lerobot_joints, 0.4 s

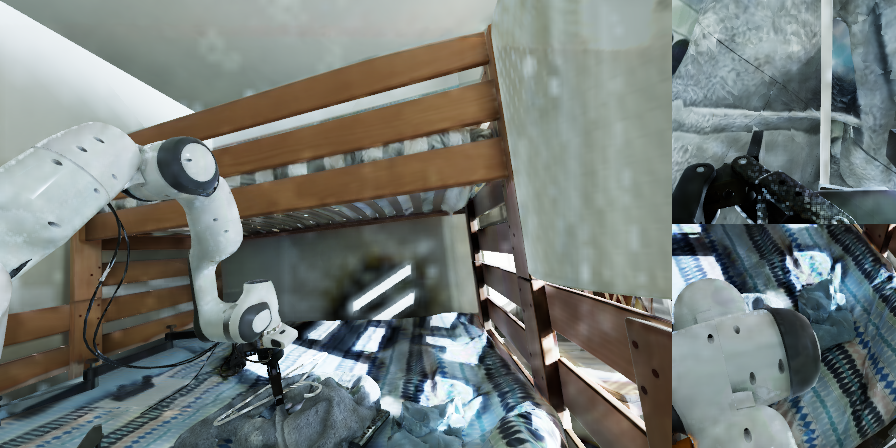R joints 49 39 4 -124 -6 175 53, 345 490 111, 10 20 -98, -12 98 18, 88. Camera 383 -376 503, 20 97 11, 98 -19 -9
{"j1.pos": 49.2, "j2.pos": 38.6, "j3.pos": 3.6, "j4.pos": -124.3, "j5.pos": -6.5, "j6.pos": 175.0, "j7.pos": 52.9, "grip.pos": 100}

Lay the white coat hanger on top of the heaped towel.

{"j1.pos": 46.9, "j2.pos": 27.5, "j3.pos": 6.1, "j4.pos": -129.5, "j5.pos": -5.8, "j6.pos": 168.8, "j7.pos": 52.3, "grip.pos": 100}
